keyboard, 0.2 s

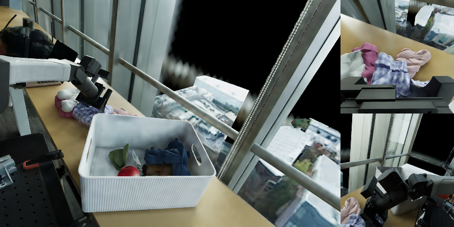R -239 455 718, 22 74 64, 94 0 -33, 74. Camera 537, 12 48 87, 97 -23 0

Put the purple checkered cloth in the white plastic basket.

> f14 w2 x1
